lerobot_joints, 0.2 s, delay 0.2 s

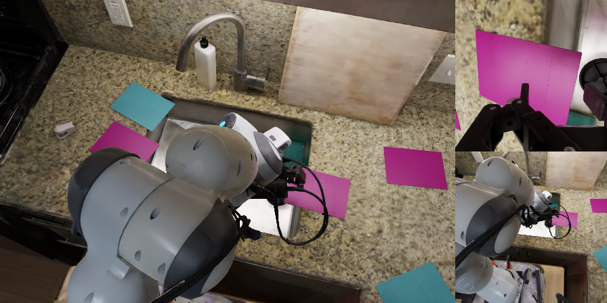R joints -26 9 -2 -142 -68 148 37, 410 -296 40, -3 -56 -83, 6 83 -56, 60. Camera -3 -165 1023, 46 5 -89, 12 -99 0
{"j1.pos": -26.2, "j2.pos": 9.0, "j3.pos": -2.2, "j4.pos": -141.6, "j5.pos": -68.0, "j6.pos": 148.2, "j7.pos": 37.1, "grip.pos": 75}

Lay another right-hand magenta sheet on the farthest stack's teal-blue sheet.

{"j1.pos": -16.9, "j2.pos": 15.2, "j3.pos": -0.3, "j4.pos": -141.8, "j5.pos": -87.8, "j6.pos": 131.3, "j7.pos": 66.7, "grip.pos": 75}
